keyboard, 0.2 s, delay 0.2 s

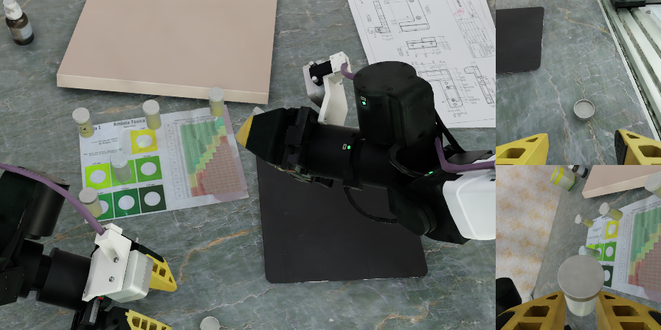R 10 574 414, -83 36 42, 49 83 27, 19. L -87 662 250, 89 45 -8, -9 0 -100, 44. Camera 711, 1 83 55, 100 -1 0

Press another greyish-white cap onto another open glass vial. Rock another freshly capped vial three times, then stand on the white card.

R> a1 r1 i18 q7 l9 x19 L> x1
